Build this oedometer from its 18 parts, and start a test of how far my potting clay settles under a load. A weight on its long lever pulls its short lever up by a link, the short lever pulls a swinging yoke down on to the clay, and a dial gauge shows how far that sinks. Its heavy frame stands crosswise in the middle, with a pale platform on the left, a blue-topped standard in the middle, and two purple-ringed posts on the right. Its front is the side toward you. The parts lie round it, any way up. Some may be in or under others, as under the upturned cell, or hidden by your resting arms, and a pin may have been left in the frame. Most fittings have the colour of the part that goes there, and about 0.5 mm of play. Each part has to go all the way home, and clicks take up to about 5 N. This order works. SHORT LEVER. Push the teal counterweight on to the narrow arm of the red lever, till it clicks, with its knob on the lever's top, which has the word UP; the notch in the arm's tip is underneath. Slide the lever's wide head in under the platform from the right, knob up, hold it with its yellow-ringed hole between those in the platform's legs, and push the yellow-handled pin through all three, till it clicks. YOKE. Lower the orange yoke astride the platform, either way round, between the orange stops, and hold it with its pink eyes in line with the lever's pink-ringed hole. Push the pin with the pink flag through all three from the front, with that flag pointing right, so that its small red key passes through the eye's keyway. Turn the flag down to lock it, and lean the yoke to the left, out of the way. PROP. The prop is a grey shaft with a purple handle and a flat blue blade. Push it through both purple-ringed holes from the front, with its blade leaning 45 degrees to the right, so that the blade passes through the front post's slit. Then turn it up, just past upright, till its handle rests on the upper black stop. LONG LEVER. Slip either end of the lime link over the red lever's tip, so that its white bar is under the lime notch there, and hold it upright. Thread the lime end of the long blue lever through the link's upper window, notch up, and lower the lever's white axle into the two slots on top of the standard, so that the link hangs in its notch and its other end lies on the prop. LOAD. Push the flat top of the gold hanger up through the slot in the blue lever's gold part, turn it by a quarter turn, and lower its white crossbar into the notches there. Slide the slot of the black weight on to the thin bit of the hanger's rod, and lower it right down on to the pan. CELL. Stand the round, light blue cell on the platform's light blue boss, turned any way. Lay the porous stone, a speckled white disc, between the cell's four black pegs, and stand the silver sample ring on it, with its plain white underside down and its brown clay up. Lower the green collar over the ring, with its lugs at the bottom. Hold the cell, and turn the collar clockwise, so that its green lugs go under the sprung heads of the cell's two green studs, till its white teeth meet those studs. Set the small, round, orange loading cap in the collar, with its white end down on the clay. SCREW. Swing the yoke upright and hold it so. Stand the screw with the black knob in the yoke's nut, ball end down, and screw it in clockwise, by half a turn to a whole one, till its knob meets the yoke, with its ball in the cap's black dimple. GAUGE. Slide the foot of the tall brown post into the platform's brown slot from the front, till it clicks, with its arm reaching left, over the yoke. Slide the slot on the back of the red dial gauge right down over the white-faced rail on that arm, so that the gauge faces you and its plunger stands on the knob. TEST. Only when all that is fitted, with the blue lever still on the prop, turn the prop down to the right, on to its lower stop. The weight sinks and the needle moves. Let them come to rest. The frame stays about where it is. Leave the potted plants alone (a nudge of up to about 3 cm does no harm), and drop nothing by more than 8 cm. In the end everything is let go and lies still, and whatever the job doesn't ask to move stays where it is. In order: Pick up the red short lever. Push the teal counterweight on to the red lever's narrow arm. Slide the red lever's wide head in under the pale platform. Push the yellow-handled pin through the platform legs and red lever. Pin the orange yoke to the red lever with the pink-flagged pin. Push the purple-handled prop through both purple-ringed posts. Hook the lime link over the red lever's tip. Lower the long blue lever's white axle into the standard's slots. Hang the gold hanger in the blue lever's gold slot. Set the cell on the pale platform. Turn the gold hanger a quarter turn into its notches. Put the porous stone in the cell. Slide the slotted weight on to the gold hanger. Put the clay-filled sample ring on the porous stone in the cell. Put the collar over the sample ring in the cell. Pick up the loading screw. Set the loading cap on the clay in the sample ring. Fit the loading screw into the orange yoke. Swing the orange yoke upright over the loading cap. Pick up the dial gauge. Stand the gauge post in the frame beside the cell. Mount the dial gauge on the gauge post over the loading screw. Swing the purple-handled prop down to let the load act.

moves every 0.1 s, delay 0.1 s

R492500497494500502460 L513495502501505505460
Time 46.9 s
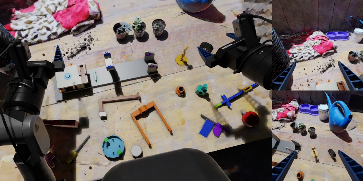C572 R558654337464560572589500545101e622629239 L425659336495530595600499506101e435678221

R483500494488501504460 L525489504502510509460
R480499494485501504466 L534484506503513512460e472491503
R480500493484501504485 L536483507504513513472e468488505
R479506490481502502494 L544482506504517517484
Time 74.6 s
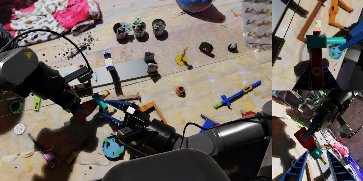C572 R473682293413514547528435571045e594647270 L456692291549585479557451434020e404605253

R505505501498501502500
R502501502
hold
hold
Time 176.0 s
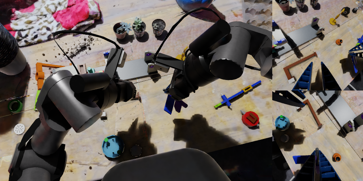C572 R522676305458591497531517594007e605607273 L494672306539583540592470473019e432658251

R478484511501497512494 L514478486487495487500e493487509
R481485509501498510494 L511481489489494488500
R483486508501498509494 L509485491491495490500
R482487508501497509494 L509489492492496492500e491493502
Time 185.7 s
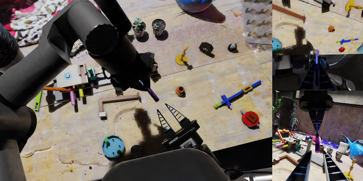C572 R518672292443484580581472552027e613648240 L507659300540590485580473553005e431610269

R488493516500500500500
R491494512
R492495509
R493497508
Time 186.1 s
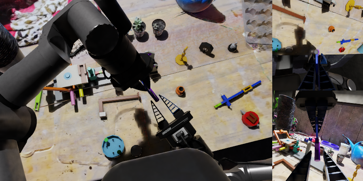C572 R513671298443485580580471552027e611650243 L507659300540590485580473553005e431610269

R495497507
R496498506
R496498505
R497499504
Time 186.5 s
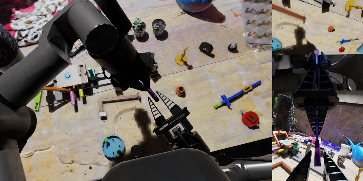C572 R511670300443485580581472552027e610651245 L507659300540590485580473553005e431610269

R497499504
R497499505
R498498504
R499499501500500500473
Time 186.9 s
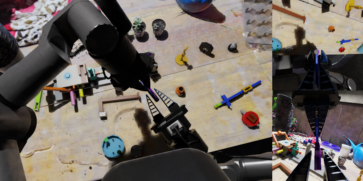C572 R510670302443485580581472552027e609652246 L507659300540590485580473553005e431610269

R500500500500500500473
R500500500500500500485
R500500500500500500487
R500500500500500500487
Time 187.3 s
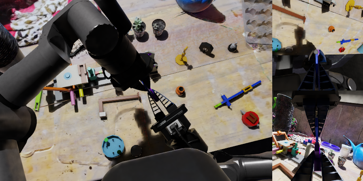C572 R510670302443485580580471552014e609652246 L507659300540590485580473553005e431610269

R500500500500500500487
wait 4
L500500500500500500514
L500500500500500500510
L500500500500500500507
hold
hold
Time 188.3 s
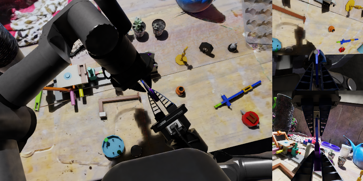C572 R510670302443485580580471552014e609652246 L507659300540590485580473553014e431610268

hold
L494485503
L487470506
L484461509
L484462508
L491477505
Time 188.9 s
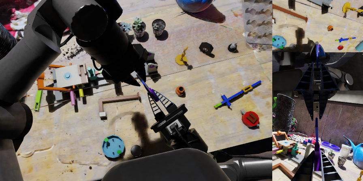C572 R510670302443485580580471552014e609652246 L502648302540590485581473553014e431605268

L497492502e499490498
Le499495499
hold
hold
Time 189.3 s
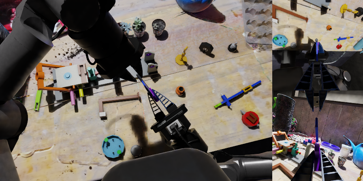C572 R510670302443485580580471552014e609652246 L501644303540590485580473553014e431601267

hold
hold
hold
R502505502494501504490 L492489500502502502523
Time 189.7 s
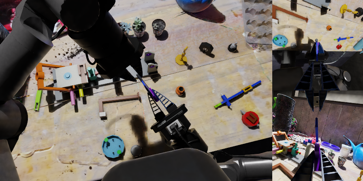C572 R510670302443485580580471552014e609652246 L500644303540590485580473553014e431600267

R504511503488502508490 L484477501504503503523
R504513504486502510490 L471475504507503503513
R505514504484502511490 L462482504509504504500
R506516505481503513490 L452490503510505506500e468481482
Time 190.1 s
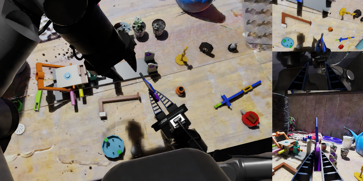C572 R511674304446493584584490553014e609652245 L492638303535593490584473547036e428596265

R507518506479503515490 L447495503511506506500e464482478
R507519506479503515490 L442498504511505507500
R507519506479503514490 L443500503511505506500
R507519506479503514490e506494496 L443501502510505506500
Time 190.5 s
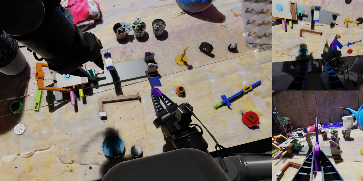C572 R514683306449509586585524547014e610651245 L470635304526596502590475535036e414591256

R507518506479503515490e507492497 L443500503510505506500
R508518506479504514490 L444500503510506506500e471492470
R508517506480503513490 L443500503511506506500e472492467
R506514507483503513490 L442499502511505507500
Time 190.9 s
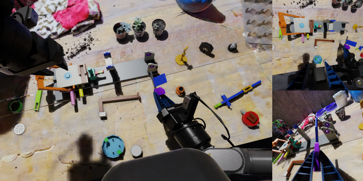C572 R516692308450526582578554530014e612647245 L447636305518597514595479522036e402589245

R506513507484503511490 L443500502510505507500
R503510513489502508490 L444502502510505506500
R501504520494501504490 L444504502510505506500
R500501514 L448514501510505506500
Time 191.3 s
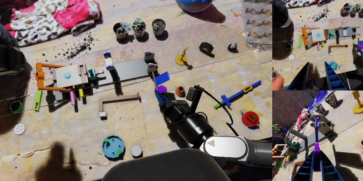C572 R517697312448536578570570515014e614643247 L424636306511595528598486511036e393589232

R500498506 L454523501510504505500
L465537500508503505500
L474547499506503504500
L487555497503503503500
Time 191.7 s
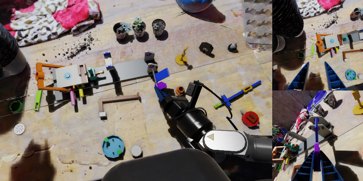C572 R517697315448536577570570514014e613643249 L408647307506591541600493502036e387592219

L492557496502502503500
L498558496502502502500
L498558496502501502500
L498556496502501502500
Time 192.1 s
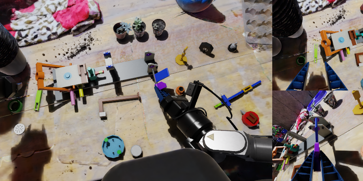C572 R517697315448536577570570514014e613643249 L405669307504589546600497499036e384596215

L500553496501502501500
L501547497501502501500
L501543497501502501500
L501535497e498520503
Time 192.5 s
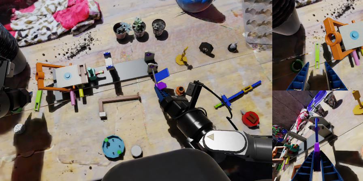C572 R517697315448536577570570514014e613643249 L405688307503587549600499496036e383602216

L500529497500500501500e498519502
L499525500502500501500
L501526500
L500517498
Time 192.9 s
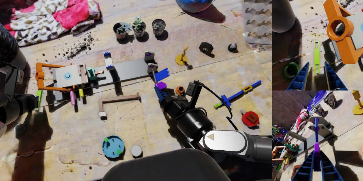C572 R517697315448536577570570514014e613643249 L405700307502586550600501495036e383608217

L500506499
hold
hold
R499499503
R499499505
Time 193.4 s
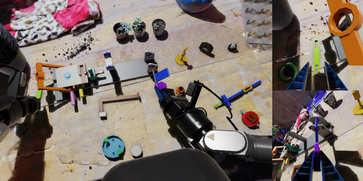C572 R517697315448536577570570514014e613643249 L405703306502587550600501495036e383610218

R499499505
R499499505
R498499505
R498499506
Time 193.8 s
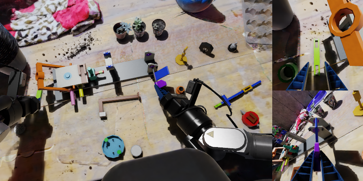C572 R517697317448537577570570514014e613643250 L405703306502587550600501495036e383610218

R498500506
R499500504
hold
hold
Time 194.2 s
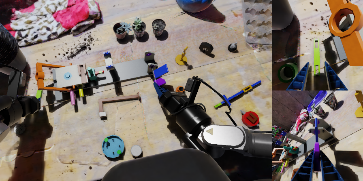C572 R517696318448536577570570514014e612643251 L405703306502587550600501495036e383610218

hold
R499500503
R499500506
R499500507
R499500506
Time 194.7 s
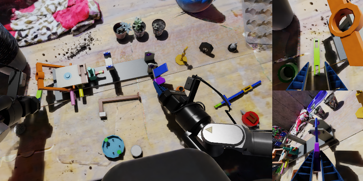C572 R516696320448536577570570514014e612643252 L405703306502586550600501495036e383610218

R499500506
R499500506
R499500506
R498500506
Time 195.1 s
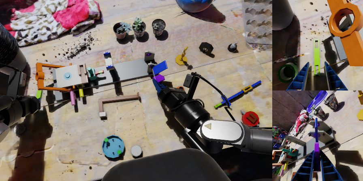C572 R516696322448536577570570514014e611643253 L405703306502586550600501495036e383610218

R498500506
R499500506
R499500503
hold
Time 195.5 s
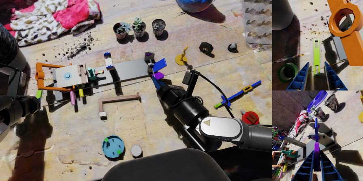C572 R515697324448536577570570514014e611643254 L405703306502586550600501495036e383610218

hold
hold
R499500503
R499500505
R499500505
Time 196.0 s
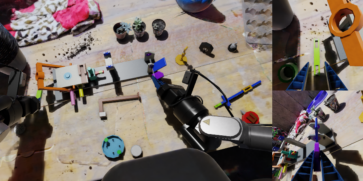C572 R515697325448536577570570514014e610643255 L405703306502586550600501495036e383610218

R499500506
R498500506
R499500505
R499500505
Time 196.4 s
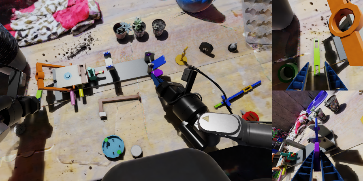C572 R515697327448536577570570514014e609643256 L405703306502586550600501495036e383610218

R498500506
R498500506
R499500505
R499500505
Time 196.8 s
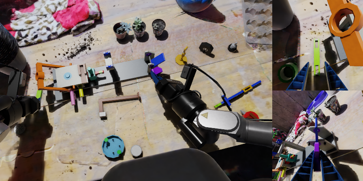C572 R514697329448536577570570514014e609643257 L405703306502586550600501495036e383610218

R498500506
R499500505
R499500504
R500500500
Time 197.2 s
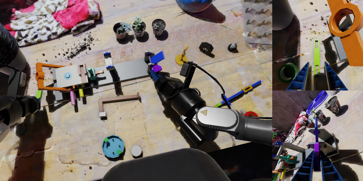C572 R514697331448536577570570514014e608643258 L405703306502586550600501495036e383610218

R500500500
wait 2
R500500501
R499500503
R499500503
hold
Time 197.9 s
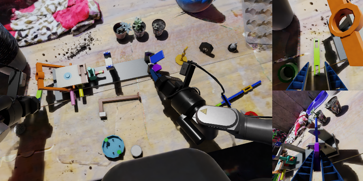C572 R514696332448536577570570514014e608643259 L405703306502586550600501495036e383610218

R500500500
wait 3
R500500500501500492490
R500501501503500484490
R500501500503499482490
R500501500503499482490
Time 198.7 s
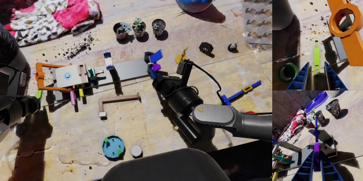C572 R514697332454541578579559516014e606642262 L405703306502586550600501495036e383610218

R500500500503500482490
R500500499504500482490
R500500499504500481490
R500501499503500481490
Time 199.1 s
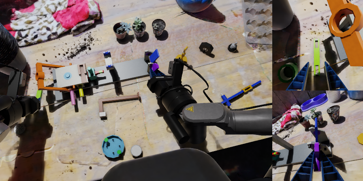C572 R514697333465548581592534519014e600642269 L405703306502586550600501495036e383610218

R500500500503500482490
R500500499503500482490
R500500499504500482490
R500500500504500482490
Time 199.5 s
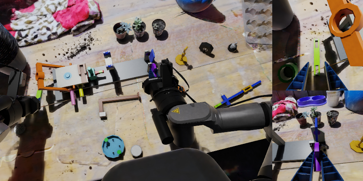C572 R514697333479551584598507521014e592643274 L405703306502586550600501495036e383610218

R501501500504500481490
R501500500504500481490
R500500500502500489490
R500500500500500497490
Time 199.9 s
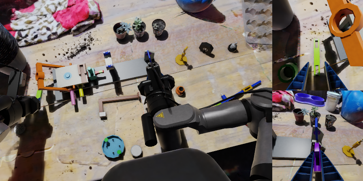C572 R515697333491549587596481520014e583646278 L405703306502586550600501495036e383610218

hold
Re501504497
Re501504497
hold
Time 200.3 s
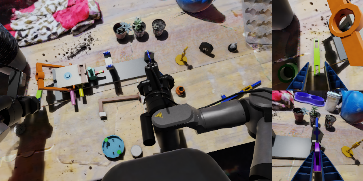C572 R515697333492550586596480520014e582646278 L405703306502586550600501495036e383610218

hold
hold
L500506503
L500511506
L500513505
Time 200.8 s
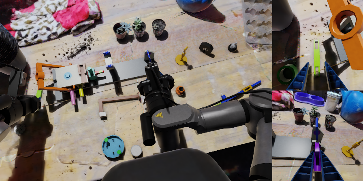C572 R515697333492550586596480520014e582646278 L405704308502586551600500495036e383611219

L499509502
L499507502
L499508502
L500509502
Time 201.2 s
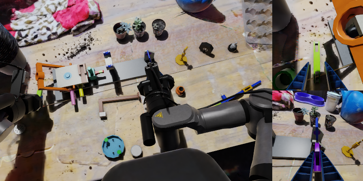C572 R515697333492550586596480520014e582647278 L405707310502586551600500495036e384614221

L499508502
L499505501
L499505500
L500506500
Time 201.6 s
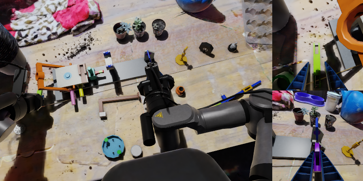C572 R515697333492550586596480520014e582647278 L405709311502586551600500495036e384615222

L500505499500501501464
L499503499500501500464
L500502498500500500478
L499502498500499500485
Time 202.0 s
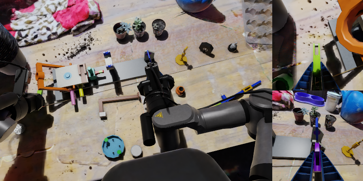C572 R515697333492550586596480520014e582647278 L405710311502586551600501494016e384616223

L499502497499500500485
L499502497499500500485
L499502498
L499502498
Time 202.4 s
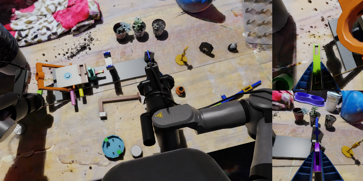C572 R515697333492550586596480520014e582647278 L405710311502586551600501494016e384616223

L499501498
L499501498
L499501498
L499501498
L500501498
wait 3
R500500500500500500514
R500500500500500500511
R500500500500500500509
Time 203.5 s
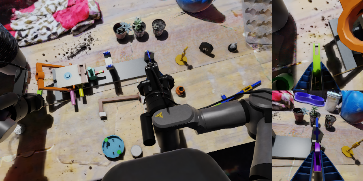C572 R515697333492550586596480520019e582647278 L405710311502586551600501494016e384616223

hold
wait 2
R501495490 L500487500
R501489480 L500473500
R496484478505495500500 L500455505501499498490
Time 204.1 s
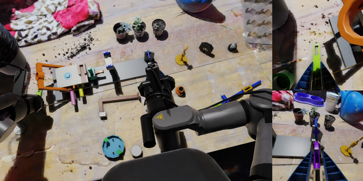C572 R515695330493549587596480520023e583647277 L405708309502587549600501495016e384614222

R492482480509490501500 L502446508502498497490
R490483482513486501500 L501442508502497496490
R486482484516484501500e519503486 L502441507502497496490
R486484485517483500507e520502485 L502441508502497496490
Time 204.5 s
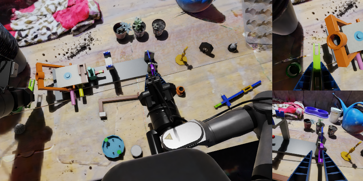C572 R511686323478534591592477531023e587646276 L405689309504588548600496499016e383605218

R487485485517482500507 L504441507501497495490
R488484486517482500505 L512444508501494493490
R488484487517483500500 L519446508501493492490
R487483488518483500500 L533458507500492489490
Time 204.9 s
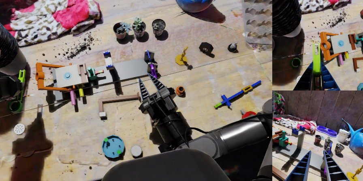C572 R505677317454509588583469547030e594645272 L408669310508588546599488506016e384599217

R486482488518482500500 L542467508500490487490e503503512
R486482488519482500500 L551481506498490486490e503508517
R486481489519482500500e509494495 L554489506498490486490
R487483489518484499500e508496495 L555493505498490486490
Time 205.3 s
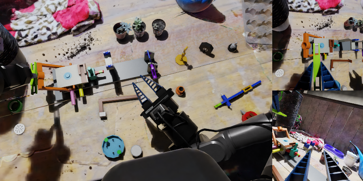C572 R499669312432485572570457557030e598641271 L425659311517588545592470524016e385599221

R490484492516486500500 L556493505499490486490
R489486492514487500500 L555494505499490486490
R490487493514488500500 L555495504499491486490
R491490494511490500500 L553495504499491487490
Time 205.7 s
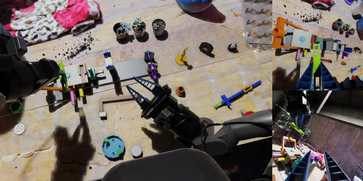C572 R494662307420470551558445560030e599639272 L446659313527585545579453541016e387602229

R492491495509492500500e499499501 L551495504498492487490
R492491494509492500500e500500500 L547495504499493488490
R494491496509492500500 L542495503500493490490
R497495498505495500500 L535495502500495492490e508512516
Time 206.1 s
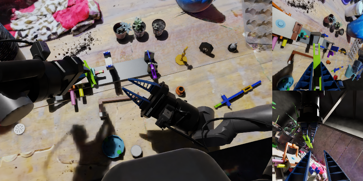C572 R491658305414464536551437559030e598638273 L465658314535581547563443553016e391605236

R498498500 L530495502500496493490e508512514
L527495503499496492490
L527495502500496493490
L517495503501497496490
